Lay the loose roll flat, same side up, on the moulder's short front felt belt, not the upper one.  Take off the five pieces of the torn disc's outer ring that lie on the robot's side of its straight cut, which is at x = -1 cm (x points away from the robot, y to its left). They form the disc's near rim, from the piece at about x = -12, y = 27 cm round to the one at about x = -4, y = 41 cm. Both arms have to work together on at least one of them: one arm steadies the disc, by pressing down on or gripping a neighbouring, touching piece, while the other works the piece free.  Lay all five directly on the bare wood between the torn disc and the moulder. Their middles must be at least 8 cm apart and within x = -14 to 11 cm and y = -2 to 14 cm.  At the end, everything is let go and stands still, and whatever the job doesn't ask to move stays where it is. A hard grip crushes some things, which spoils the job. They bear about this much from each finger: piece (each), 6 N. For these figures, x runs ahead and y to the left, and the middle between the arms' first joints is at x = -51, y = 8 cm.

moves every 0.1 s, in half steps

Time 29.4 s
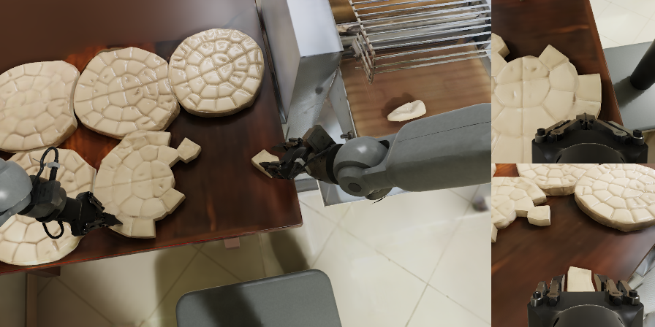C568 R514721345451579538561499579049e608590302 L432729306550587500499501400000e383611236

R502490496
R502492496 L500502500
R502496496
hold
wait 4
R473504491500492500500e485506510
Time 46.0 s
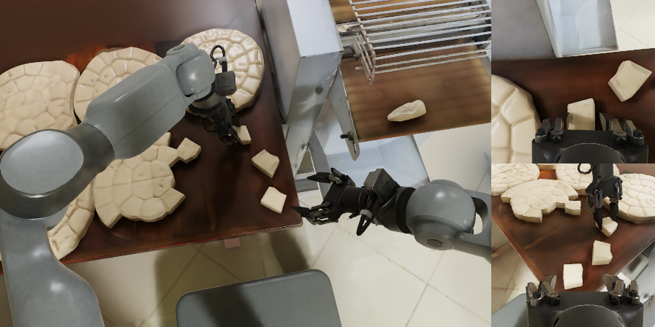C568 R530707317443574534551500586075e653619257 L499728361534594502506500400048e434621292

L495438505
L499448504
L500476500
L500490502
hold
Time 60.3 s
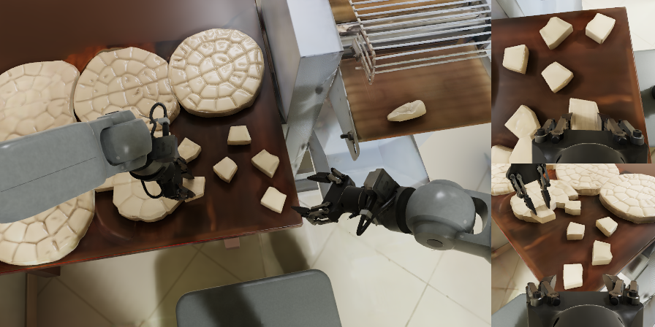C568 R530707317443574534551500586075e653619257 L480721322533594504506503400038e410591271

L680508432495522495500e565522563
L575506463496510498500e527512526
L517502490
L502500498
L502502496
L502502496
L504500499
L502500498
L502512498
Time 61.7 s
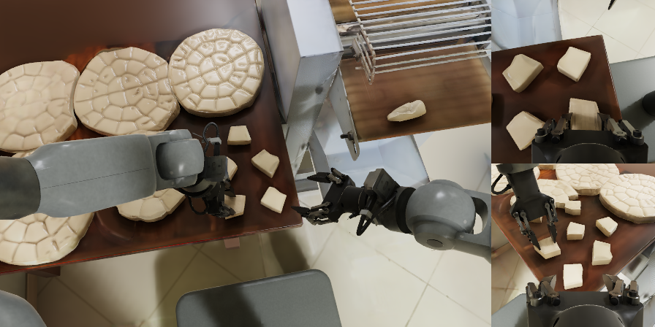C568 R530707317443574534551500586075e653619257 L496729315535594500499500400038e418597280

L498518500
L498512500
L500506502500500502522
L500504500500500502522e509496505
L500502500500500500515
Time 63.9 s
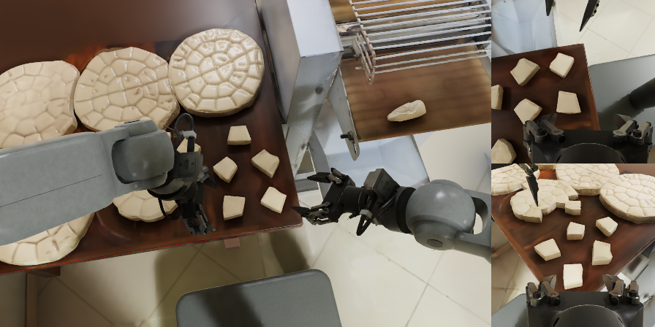C568 R530707317443574534551500586075e653619257 L487704307534594500499500400089e409579263

hold
hold
hold
hold
hold
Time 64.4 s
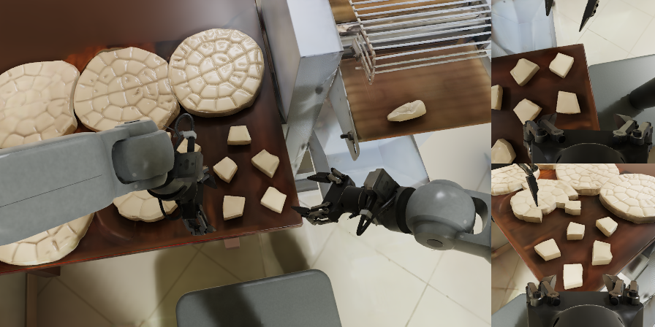C568 R530707317443574534551500586075e653619257 L487704307534594500499500400089e409579263

hold
hold
hold
hold
hold
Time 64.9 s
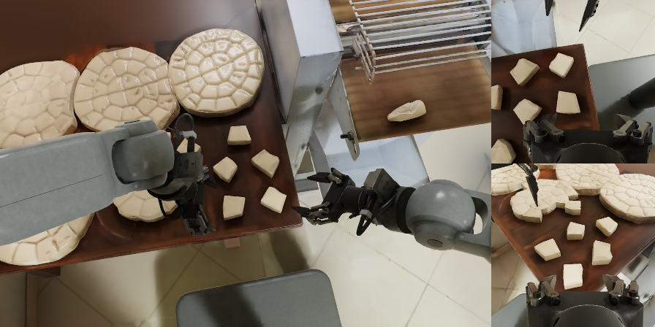C568 R530707317443574534551500586075e653619257 L487704307534594500499500400089e409579263

done
